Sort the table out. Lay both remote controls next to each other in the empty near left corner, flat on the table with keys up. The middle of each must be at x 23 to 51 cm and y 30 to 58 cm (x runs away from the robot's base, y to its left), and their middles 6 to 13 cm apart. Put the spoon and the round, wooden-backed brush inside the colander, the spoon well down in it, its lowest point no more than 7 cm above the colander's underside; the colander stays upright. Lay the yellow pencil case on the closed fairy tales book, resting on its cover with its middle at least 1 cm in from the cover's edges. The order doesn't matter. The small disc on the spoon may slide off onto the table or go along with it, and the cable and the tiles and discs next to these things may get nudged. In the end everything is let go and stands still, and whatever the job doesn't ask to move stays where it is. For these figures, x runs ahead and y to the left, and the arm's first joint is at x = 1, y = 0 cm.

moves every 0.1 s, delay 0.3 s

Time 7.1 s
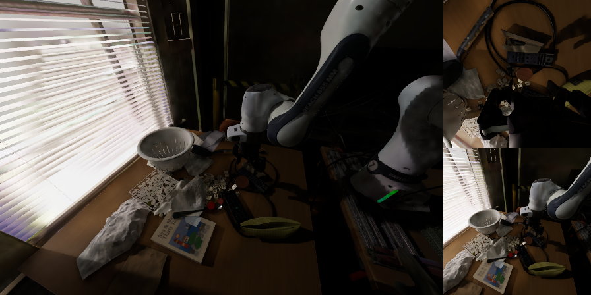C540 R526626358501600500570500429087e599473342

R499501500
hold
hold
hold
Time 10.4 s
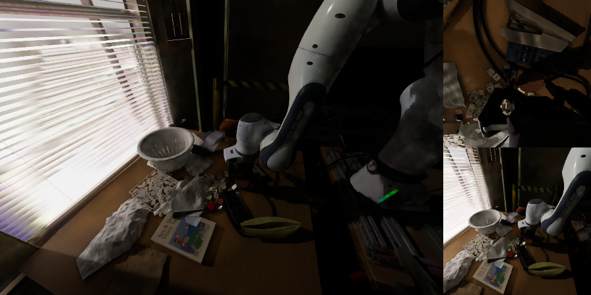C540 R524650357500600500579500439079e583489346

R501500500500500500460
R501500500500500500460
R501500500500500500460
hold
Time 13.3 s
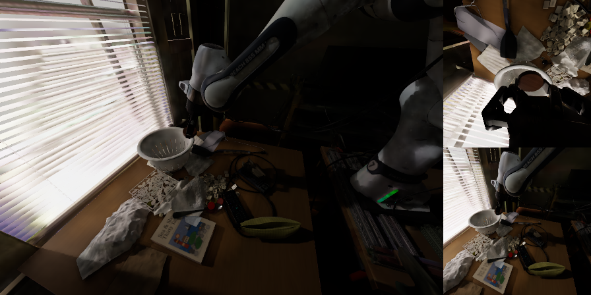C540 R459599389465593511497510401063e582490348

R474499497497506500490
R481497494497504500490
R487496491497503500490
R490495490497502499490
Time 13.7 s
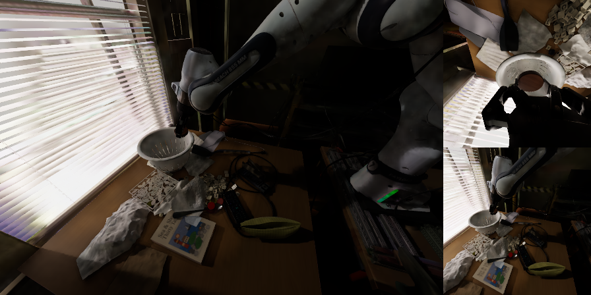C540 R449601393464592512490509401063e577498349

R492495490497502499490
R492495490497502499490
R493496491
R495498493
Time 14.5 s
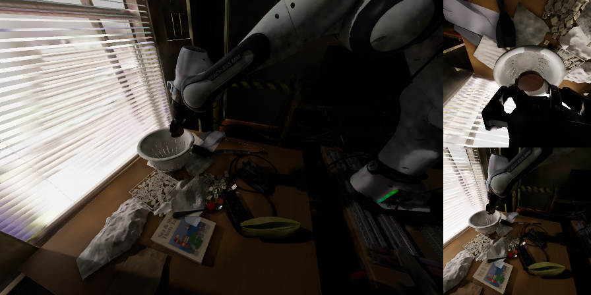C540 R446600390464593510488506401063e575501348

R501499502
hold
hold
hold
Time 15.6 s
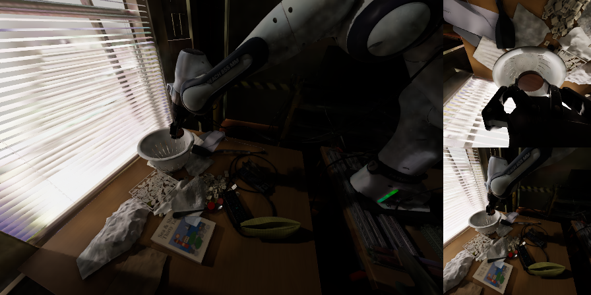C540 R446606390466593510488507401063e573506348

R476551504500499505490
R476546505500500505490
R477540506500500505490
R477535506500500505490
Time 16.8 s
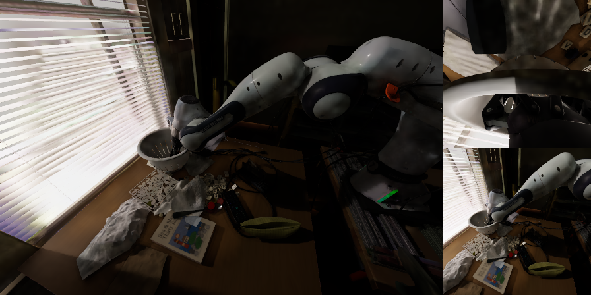C540 R437640391464592511490508401063e565536351

R494501503
R495500502
R496500503
R497500503
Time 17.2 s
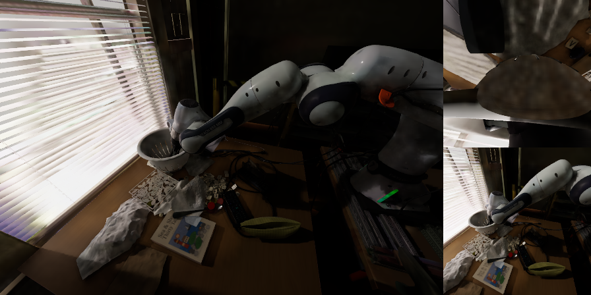C540 R436641391463592511490508401063e565539352

R497501502
R498501502
R498501501
hold
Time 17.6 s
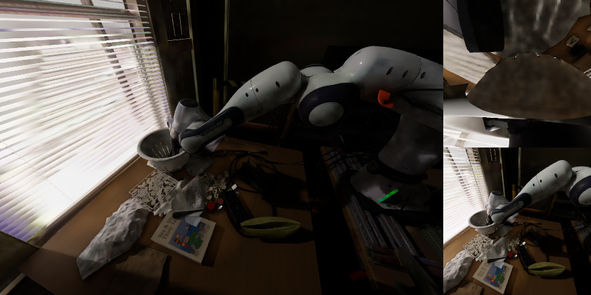C540 R436641392462592510489506401063e565540352

hold
R499499500501499500514
R500499500501499500512
R501499500501499500512
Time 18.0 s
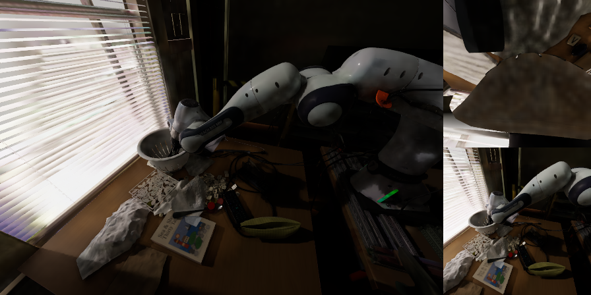C540 R435641392461592510489506401063e565541353

R501500500501499500507
hold
R502501500
R502501500
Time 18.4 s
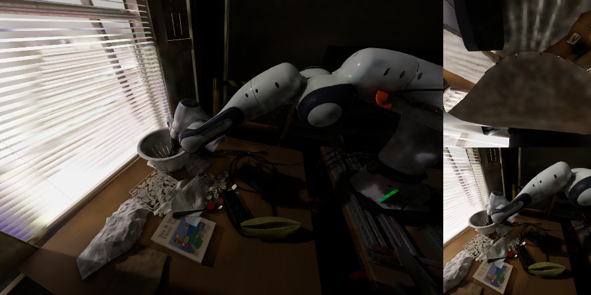C540 R435641392461591510489506401076e565541353

R502501500
R502501500
R502501500
R502500500
R505487499
R508474498
R513453496500500498500
R519435493499500496500
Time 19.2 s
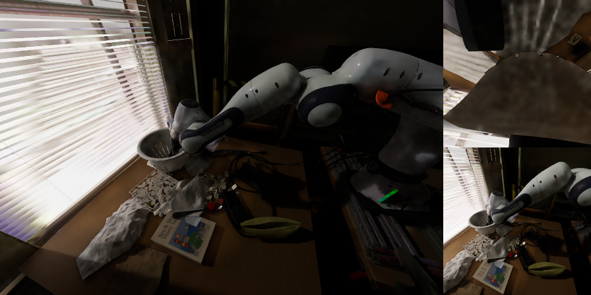C540 R435641392460591511489507401076e565539353

R525418490499500495500
R532410488498499494500
R543415476498498491500
R552422466498497488500
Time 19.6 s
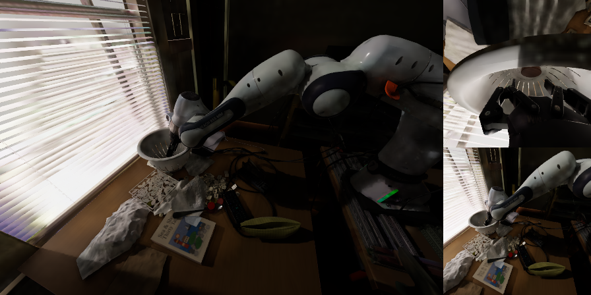C540 R434627392458590512489508401076e567528352

R558446446498494485500
R562467431499492483500
R563484423499490482500
R562494421500490482500
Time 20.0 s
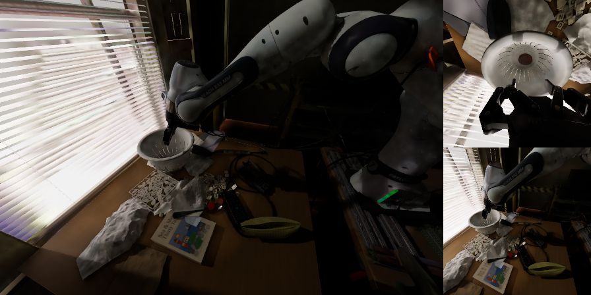C540 R441603384463592509493507400076e572507348

R561503425500491482500
R559509429500492483500
R556522436499494485500
R554532442499495486500
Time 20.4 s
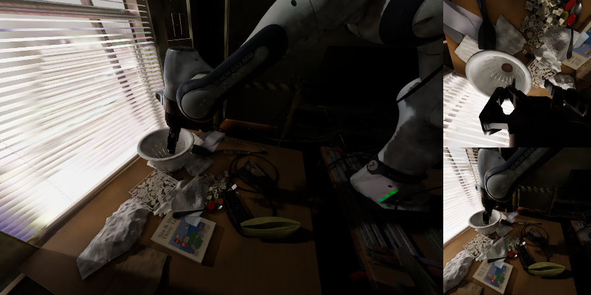C540 R454601359477597504509506401076e578495339

R549541452499496488500
R544546461499497489500
R535544471500499492500
R526543477500500494500
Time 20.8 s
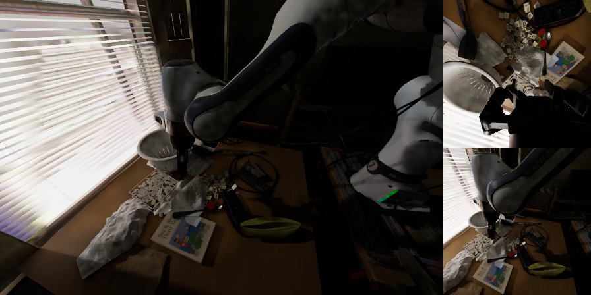C540 R468611338489599501520503402076e580492333

R519537482500500496500
R514532485500501496500
R510524490
R506518493
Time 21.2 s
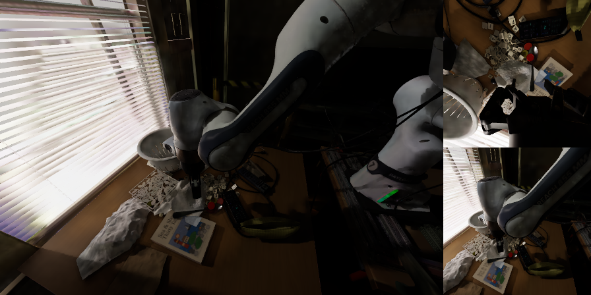C540 R478625328498600500525500403076e579494330

R503510497
R501504500501503500500
R500500502501503500500
R499498503501503500500
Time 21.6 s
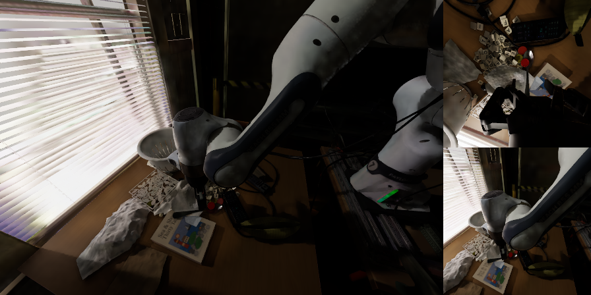C540 R481632324500600499526499404076e577496328

R499498503501503500500
R499498503501503500500
R499498503501503500500
R499498503
R499498503
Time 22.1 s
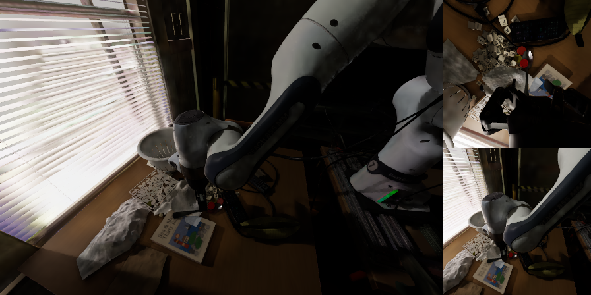C540 R481632324500600499526499403076e577497328

R499498503
R499498502
R499499500
hold
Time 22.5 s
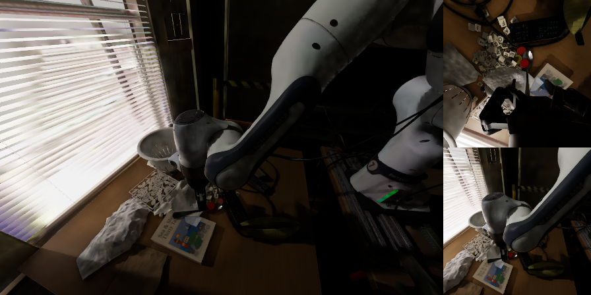C540 R481632325500600500524500403076e577497328

hold
hold
hold
hold
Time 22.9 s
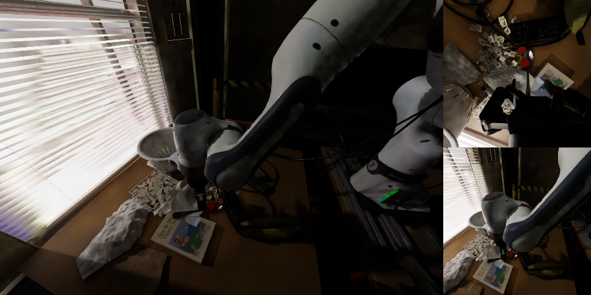C540 R481632325500600500524500403076e577497328

R501511500500497499460
R502522498500494499460
R502532498499493499460
R501539497499492500461
R497540496499494501471
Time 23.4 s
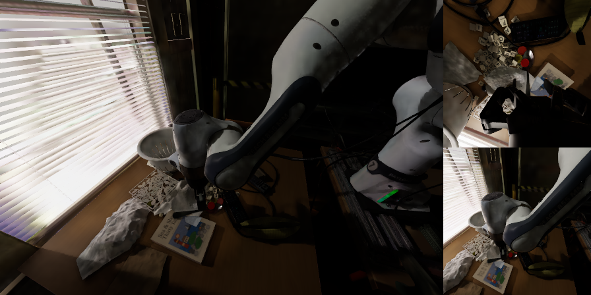C540 R481632325500600501524501403063e576498328

R495537496498495501479
R493532496498496501489
R493527497498497501500
R493522497498497501500
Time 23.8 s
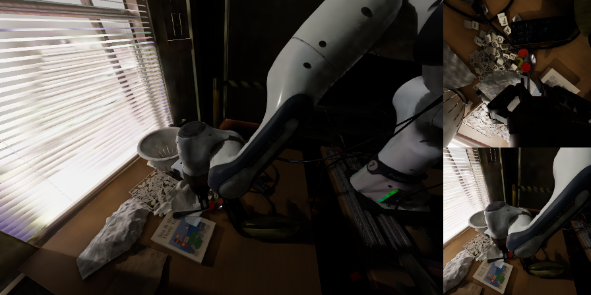C540 R483642325501600502528501404027e574502327

R493518497498497501500
R493513497498497501500
R494510497498497502500
R494508497497497502500
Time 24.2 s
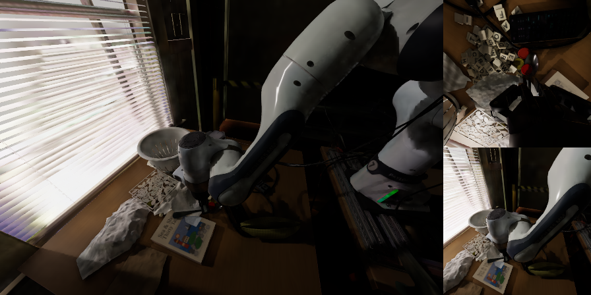C540 R483647325502600502529502404025e572506327

R495507497497497501500
R496507497497498501500
R496507497497498501500
R497506498
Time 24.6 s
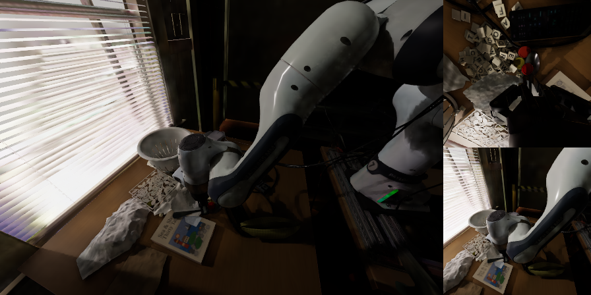C540 R482648325501600502529502404025e571507327

R497505499
R498503500
hold
hold
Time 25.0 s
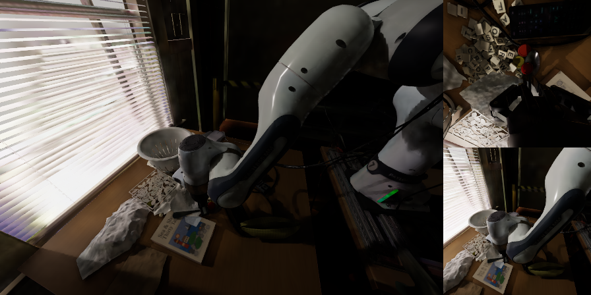C540 R481650324500600500531500405025e571508328

R500499498
R501499498
hold
hold
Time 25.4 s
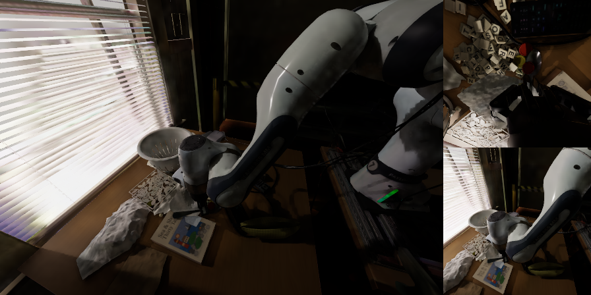C540 R481650324500600500531500405025e570509328

hold
hold
hold
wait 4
R501499500501500500475
